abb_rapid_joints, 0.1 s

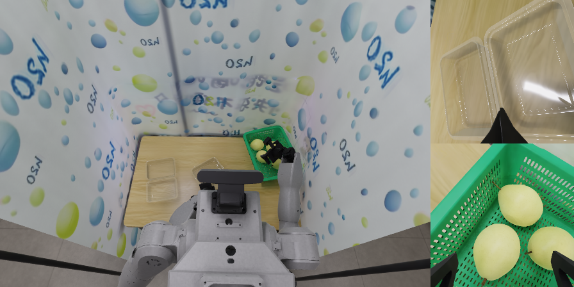R joints -4 -11 -8 106 43 -37 75, 587 -245 138, 54 41 -74, 72 -67 16, 89. L joints -19 27 -29 -133 -59 45 48, 364 69 110, 63 -25 -74, -77 -29 -56, 0. Camera -115 30 1343, 53 2 -85, 3 -100 -1
T_ROB_R: MoveAbsJ [-3.6,-11.0,-7.6,106.1,43.2,-36.8,74.8], vmax, fine, tool0;
T_ROB_R: g_MoveTo 89.4;
T_ROB_L: MoveAbsJ [-19.3,26.8,-29.0,-133.3,-59.3,45.2,48.4], vmax, fine, tool0;
T_ROB_L: g_MoveTo 0.0;

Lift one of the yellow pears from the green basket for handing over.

T_ROB_R: MoveAbsJ [-3.7,-10.8,-8.1,105.7,43.3,-36.0,75.5], vmax, fine, tool0;
T_ROB_L: MoveAbsJ [-18.8,26.7,-29.2,-133.0,-60.9,45.7,49.3], vmax, fine, tool0;
